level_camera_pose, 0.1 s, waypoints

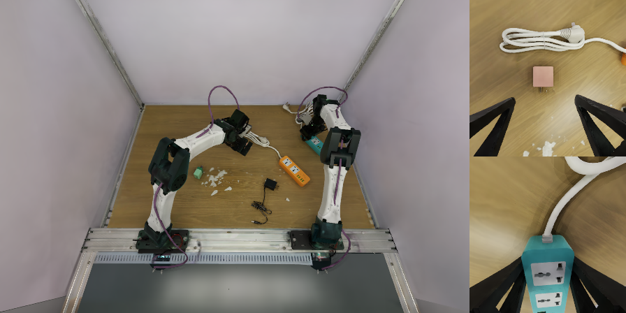R 387 834 620, 1 100 9, 85 -6 53, 50. L 18 771 525, 24 91 35, 81 0 -58, 86. Camera 849, 0 86 51, 100 0 0
R597708405501600509585494553050 L504693381524591535581500442086

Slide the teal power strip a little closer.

R596707401501599510585493553040 L505693381524591534582500442086
